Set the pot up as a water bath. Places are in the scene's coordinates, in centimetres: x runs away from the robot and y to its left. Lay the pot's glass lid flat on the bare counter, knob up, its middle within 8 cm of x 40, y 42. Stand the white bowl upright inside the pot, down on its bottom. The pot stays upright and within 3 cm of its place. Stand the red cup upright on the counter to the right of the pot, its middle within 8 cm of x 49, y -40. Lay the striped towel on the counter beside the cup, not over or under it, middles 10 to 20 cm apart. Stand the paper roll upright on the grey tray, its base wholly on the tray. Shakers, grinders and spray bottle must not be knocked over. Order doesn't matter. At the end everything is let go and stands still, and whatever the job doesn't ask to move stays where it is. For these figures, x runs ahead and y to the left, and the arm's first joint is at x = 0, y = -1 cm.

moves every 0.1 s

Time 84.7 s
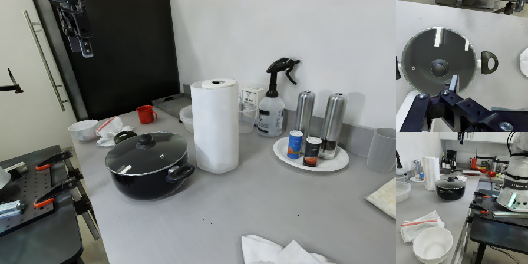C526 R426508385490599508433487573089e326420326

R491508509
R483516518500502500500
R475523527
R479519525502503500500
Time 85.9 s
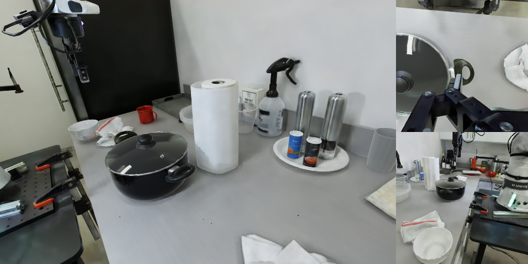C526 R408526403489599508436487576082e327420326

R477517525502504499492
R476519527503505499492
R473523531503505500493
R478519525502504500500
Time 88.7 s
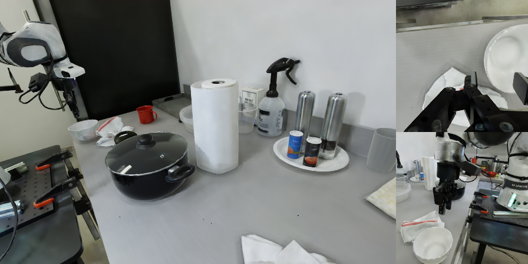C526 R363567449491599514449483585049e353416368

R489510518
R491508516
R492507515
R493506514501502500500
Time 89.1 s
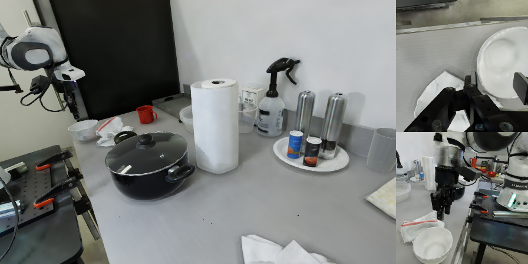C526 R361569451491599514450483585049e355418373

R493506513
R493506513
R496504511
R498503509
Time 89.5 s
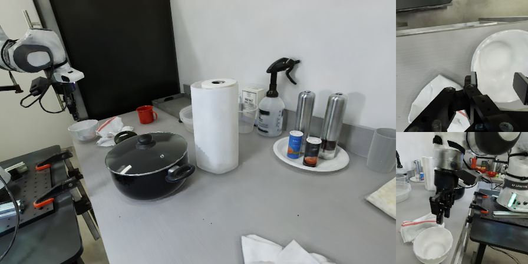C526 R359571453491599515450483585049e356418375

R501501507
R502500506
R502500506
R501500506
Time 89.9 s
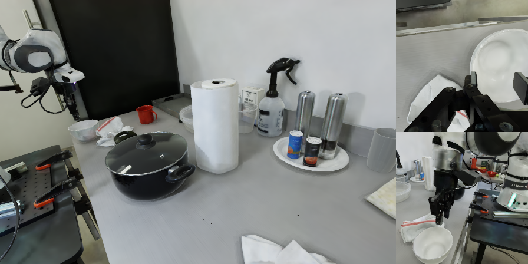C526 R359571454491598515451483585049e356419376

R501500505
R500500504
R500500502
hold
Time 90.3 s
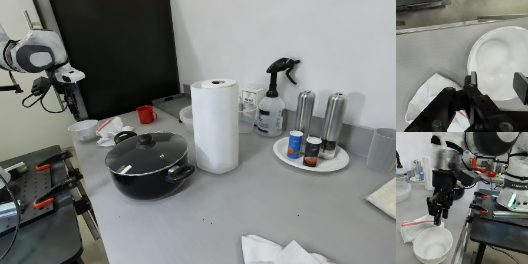C526 R359571455491598515451482585049e356419376

hold
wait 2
R506511491
R512522483
R513524480
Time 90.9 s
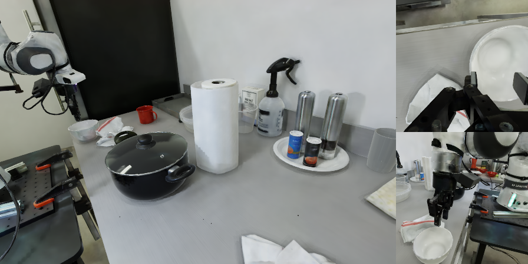C526 R360574454492598516452482586049e358420378

R511533483
R507538489
R504536495
R501532498
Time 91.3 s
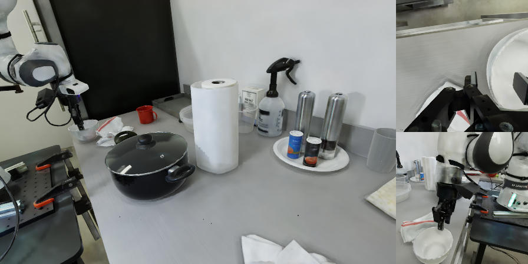C526 R362583450492598515453483586049e362424386

R500525502
R500518504
R500512504
R501508503
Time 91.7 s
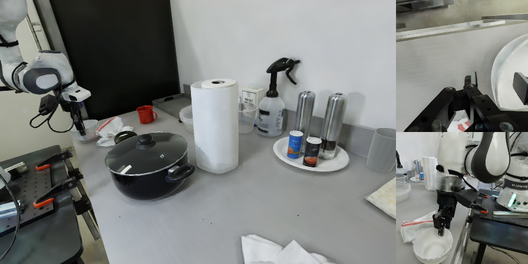C526 R361589451491598515453483586049e365428392

R502505502500498499460
R502502501500498499460
R502501501500498499460
R501500501500498500463
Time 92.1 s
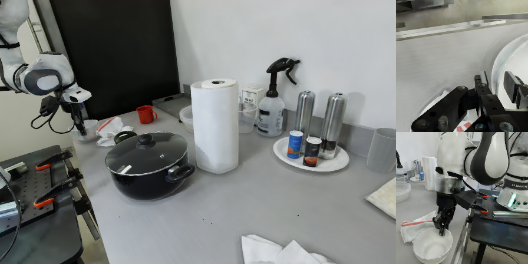C526 R361590451491599515452483586023e365429393

R501500500500499500472
R502500500500499500482
R501500499500499500491
R500501497499500500493
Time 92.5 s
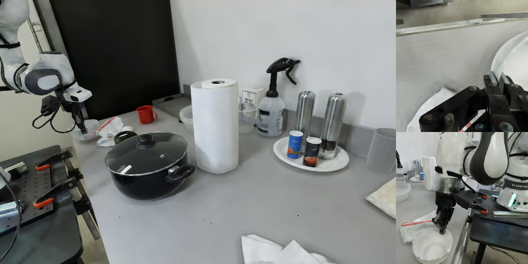C526 R362589452492598516451482585007e365429394

R500501496499500500493
R500501496499500501493
R499501496
R499501496
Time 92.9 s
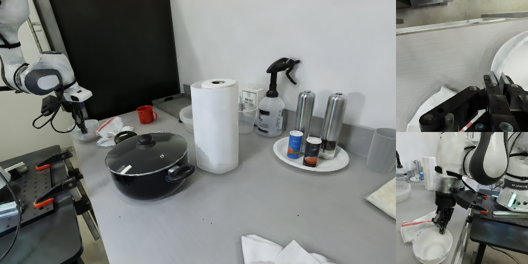C526 R362589452492598516451482585007e365429394

R499501496
R499501496
R499491496
R499481496
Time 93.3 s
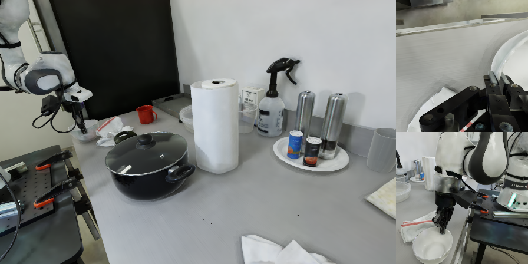C526 R362589452491598515452482586007e365429392

R499458497
R500435498
R505416500
R508426502504500496493
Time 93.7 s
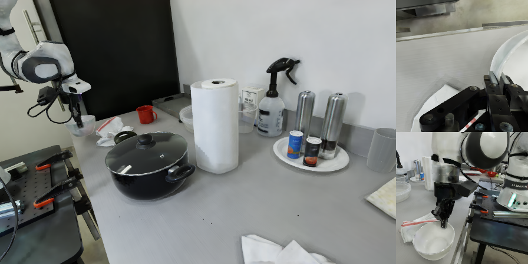C526 R361578451487599511452484586007e361423383

R512421499504500495493
R510443497504500496493
R508459498504500496493
R506474500504501497493
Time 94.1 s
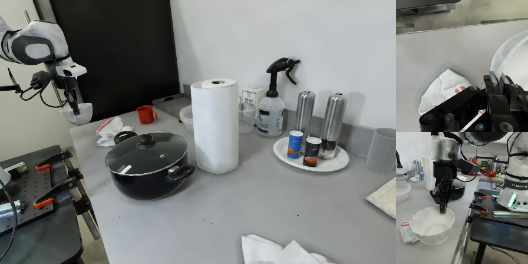C526 R363565450489599512451484585007e353416368

R504483501503501497493
R503486504503501498493
R504486506503501498493
R504486506503501498493
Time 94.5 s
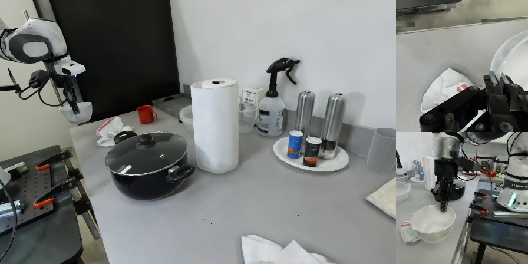C526 R363564450490599513451483585007e352416366

R503489504502501498493
R501493502
R500497500
R499501499
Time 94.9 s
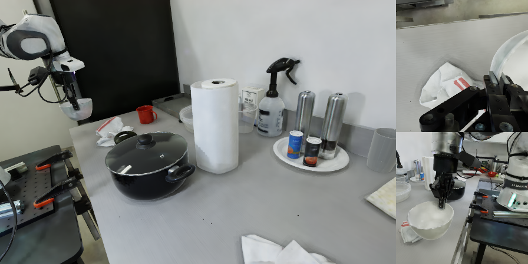C526 R364561451491598515451482585007e350415364

R499502499
R500502500
hold
hold
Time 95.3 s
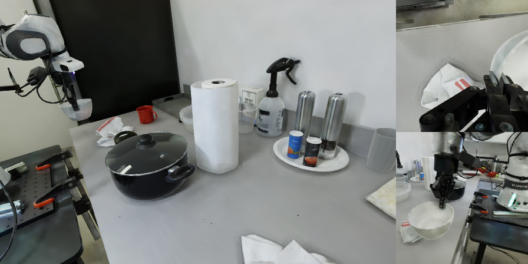C526 R364561451491598515452483586007e350415364

hold
hold
hold
hold
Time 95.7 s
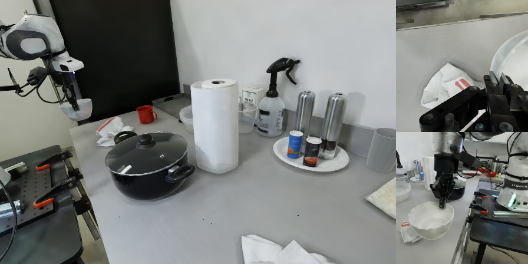C526 R364561451492599515451483586007e350415363

R513495498500498500493
R526488494
R537482492500496500493
R546481491501495500493
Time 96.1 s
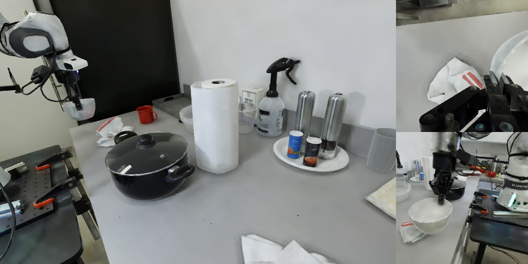C526 R370560449491599514451484586007e350415362

R549483492501495500493
R549487491501494500493
R535491494501495500493
R535494495501494500493
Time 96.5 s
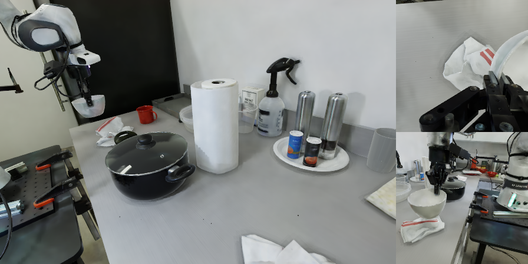C526 R384556446491599514449484584007e352414359

R537496496501494500493
R543497496501493501493
R535498498501494501493
R538501499500494501493
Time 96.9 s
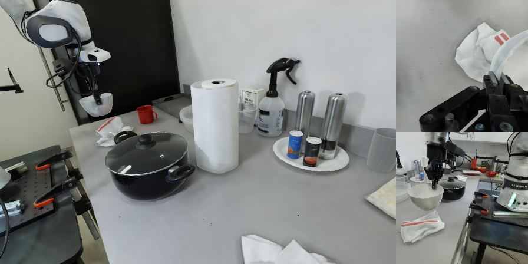C526 R395555443491599514445483582007e354415359

R540502500500494501493
R545503500500494501493
R537504502500495501493
R539504502500495502493
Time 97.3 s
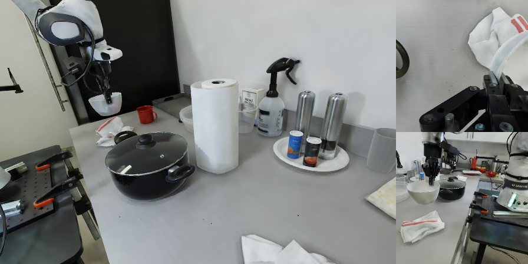C526 R406555442491599514443483580007e358415361

R541505503500494502493
R546504503500493501493
R538504503500494501493
R539506503500494501493
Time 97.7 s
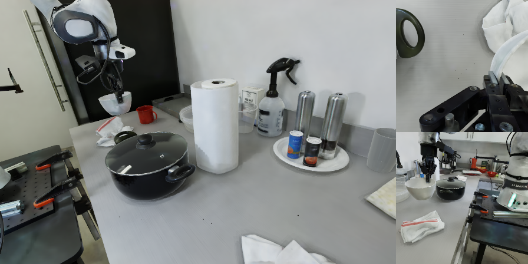C526 R418554441491599514440483579007e364417364

R541507504500494501493
R546508504500494501493
R538507504500495501493
R537516505500495502493
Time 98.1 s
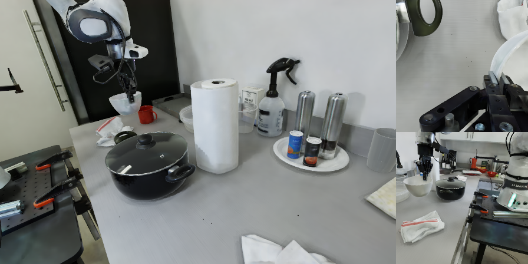C526 R429555441490599513438484577007e369419367

R537523506500494502493
R540529507500494501493
R536539507500494501493
R530547507500495501493
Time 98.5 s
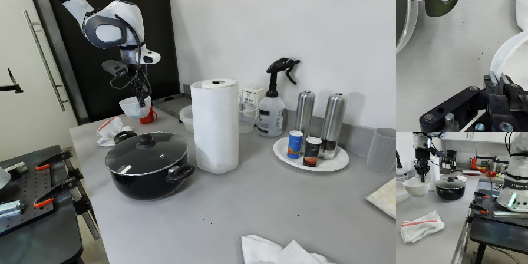C526 R439562440489599512436483575007e377423372

R525553508501495501493
R518542508501496500493
R513541509502497500493
R508537509
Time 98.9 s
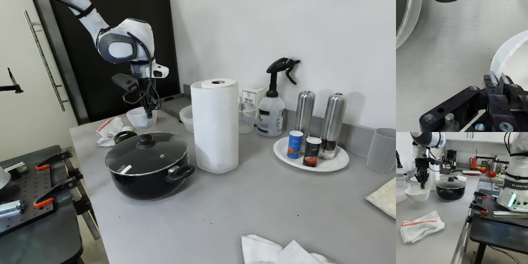C526 R443574440488599511434484574007e386429378

R506534509
R504532509
R503528509
R503524509
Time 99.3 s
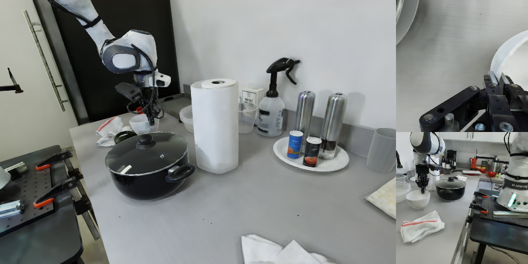C526 R444581440488599510434484573007e390433381

R503518509
R503515508
R502514508
R502515507
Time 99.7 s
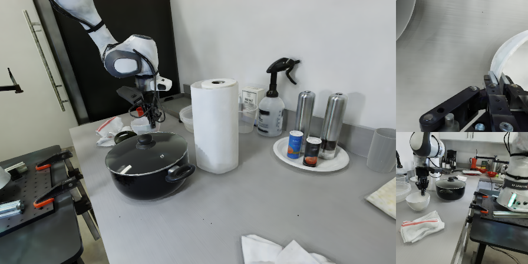C526 R444585441488599510434484573007e392435382

R501516507
R501517507
R501514507
R501511507503499500523
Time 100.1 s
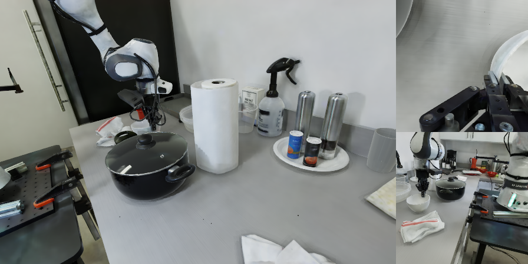C526 R444587441488599511434484573007e393437383

R501508507503500500523
R501506507503500500523
R500507505502499500514
R498508504502499500505
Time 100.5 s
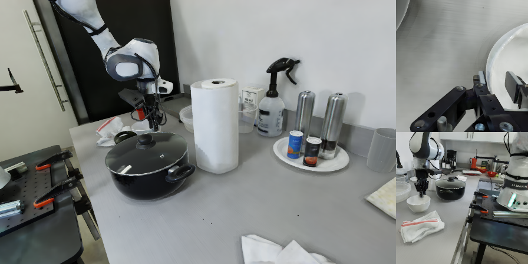C526 R445587442488599512434483573031e394437384

R499508502
R499508502
R500506501
R500503501
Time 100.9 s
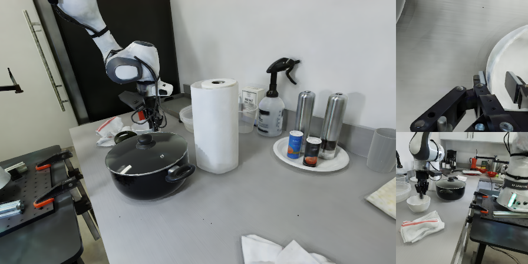C526 R444589442488598513434482573030e394438384

hold
hold
hold
hold
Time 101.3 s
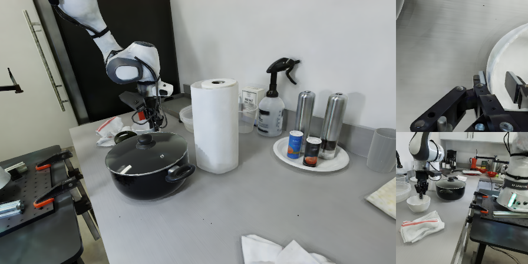C526 R445589443488598513433482572030e394438384

hold
hold
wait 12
R501476497
R503454495
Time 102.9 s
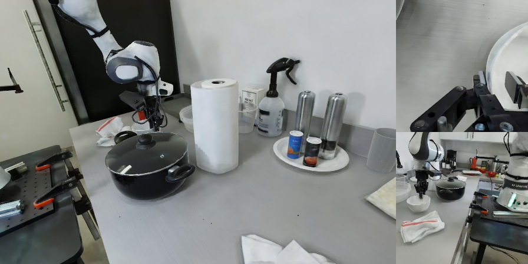C526 R445588443488598513433482572030e393437384

R495445509499500500500
R485445524498499499500
R476461534497498498505
R472480538495498497500
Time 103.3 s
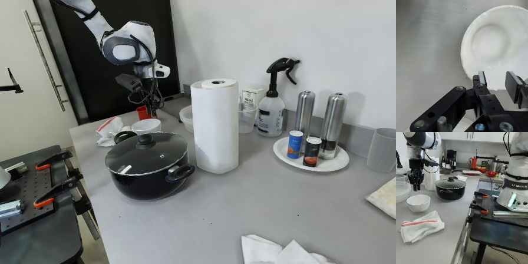C526 R442573451489598514433482572033e386431382

R474494537495498497500
R485501523495499498500
R490502524495499498500
R493503527495499498500
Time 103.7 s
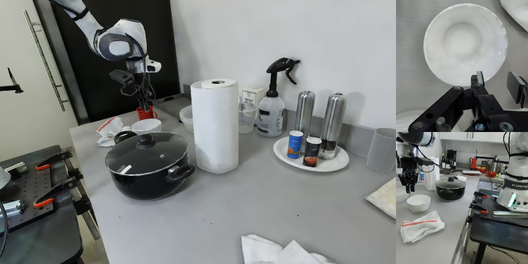C526 R434570461491599512431485571035e381430385

R491504535495498498500
R493506529496498498500
R492506531495498498506
R492507532495499498506
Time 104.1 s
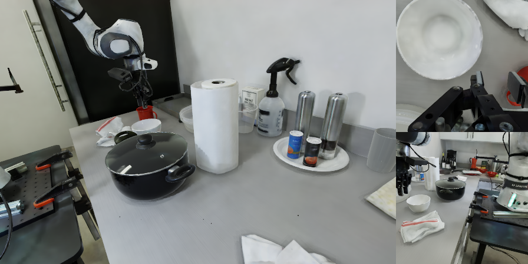C526 R429570471492599510430487570039e380432390

R490506538495499497500
R494506530495499497500
R493506531495499497500
R493506533495499497500
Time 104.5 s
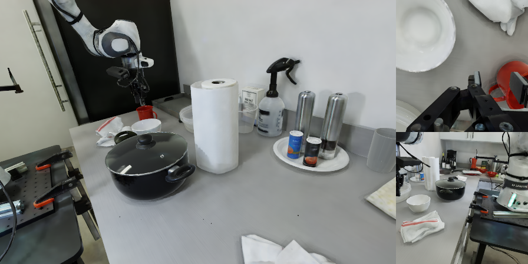C526 R423569481494599508429490570042e378435394

R492506538495498497500
R496506530496499497500
R495507532495499497506
R494507534495499497506
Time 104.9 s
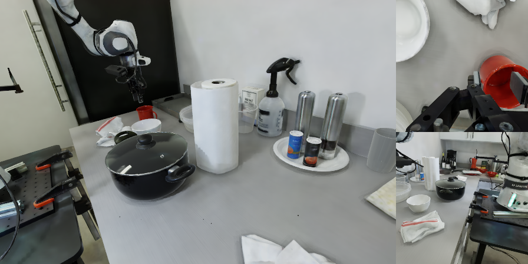C526 R418568491495600506428492569045e376438399

R493507537495499496500
R496507531495499496500
R498508528496499496500
R500508524496499497500
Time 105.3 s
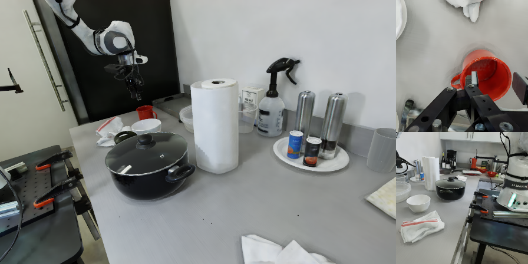C526 R413568500496600504427494568047e374441404

R502508521496500497500
R503507518496500497500
R504507516496500497500
R505507513496500497500
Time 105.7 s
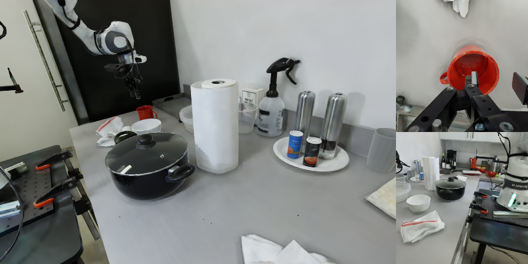C526 R411568506497600503426495568047e373444407

R506507511496500497500
R506508510497500497500
R506508509497500497500
R506508509497500497500
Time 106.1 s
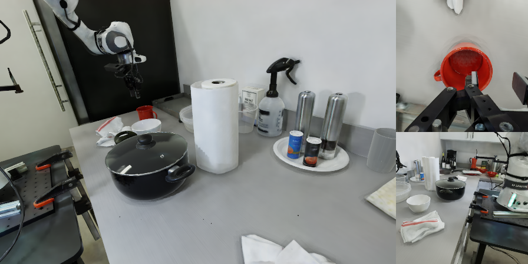C526 R409568509497600503426496567047e373446409

R507507506497500497500
R508507504497500497500
R509507501497500497500
R510507500497501497500
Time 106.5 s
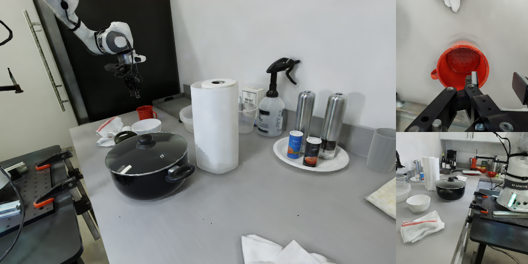C526 R409568510497600502426496567047e372447409

R509507500497501497500
R509507500497501497500
R507506500498500498500
R505505501
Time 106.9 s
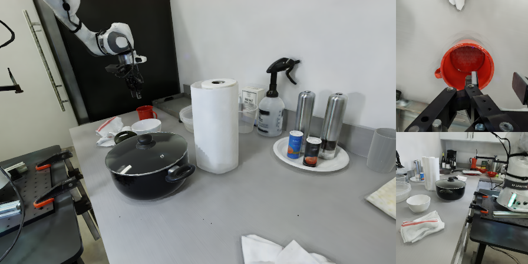C526 R411569510500600500426500567047e373448410

R503503501
hold
hold
R500498499
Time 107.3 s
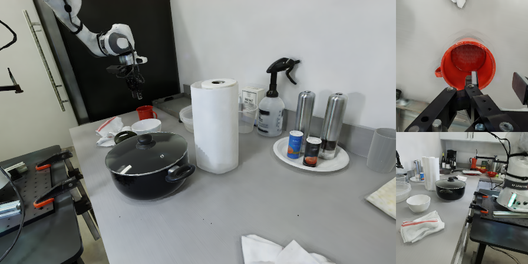C526 R411570510500600500426500567047e373449411

R500498499
R499499498
R499499498
R499499498
R499499498
R499499498
R499499498
R498499499
R498499499
R498499499
R497513503
R497527508
R498530508
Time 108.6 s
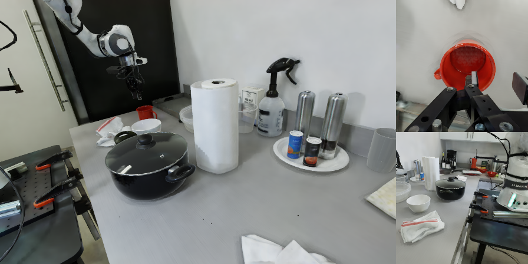C526 R411572510500600499426500567047e373450412

R500539510
R503544513
R504540514
R505536514
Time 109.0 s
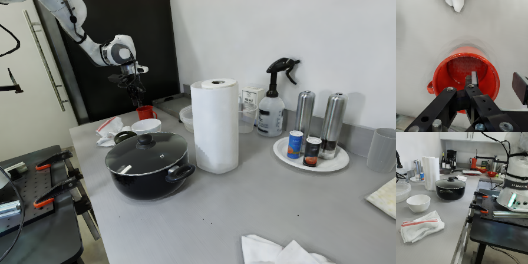C526 R410582509499600498426501567047e374455415

R505527513
R505521513
R505515512
R505512512
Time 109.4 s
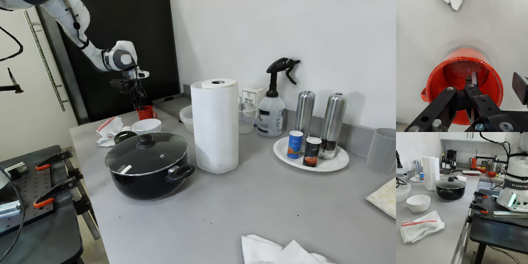C526 R410587510499600498426501567047e375459416

R505510511502501499460
R504508511502501499460
R504507511502501499460
R504507510502501499465
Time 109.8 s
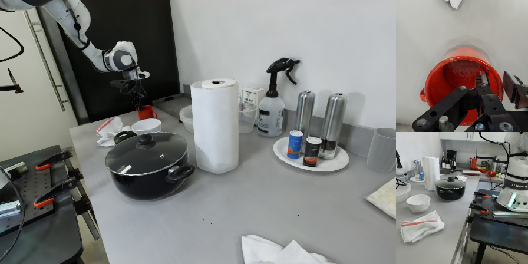C526 R410588510499600498426501567021e375459417

R504507510502501499474
R504507510502501499484
R503507508502501499493
R502507506
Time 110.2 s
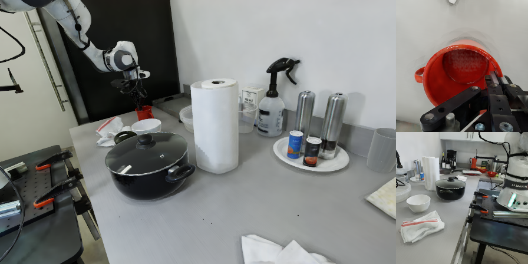C526 R411588512500600499426500568004e375460417

R501508504
R501507502
R501507501
R500507501
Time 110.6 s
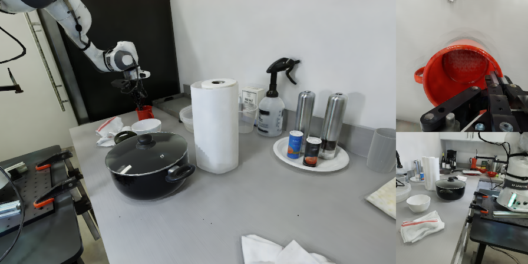C526 R411588513500600500427500568004e375460417

R500507500
R500507500
R500497500
R500487500
R504466493
R507445485
R514434465499501500496
R519429445
